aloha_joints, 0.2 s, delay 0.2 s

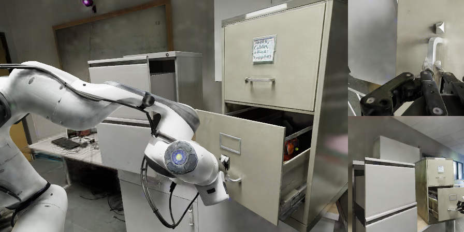R joints -36 -19 -13 -143 69 142 1, 425 -349 221, 82 1 -58, 57 -22 80, 12. Camera -171 -562 602, 80 54 -24, 55 -83 -6
[-0.633, -0.332, -0.230, -2.493, 1.203, 2.481, 0.010, 0.14]

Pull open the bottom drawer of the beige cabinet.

[-0.747, -0.574, -0.263, -2.678, 1.037, 2.369, 0.069, 0.00]
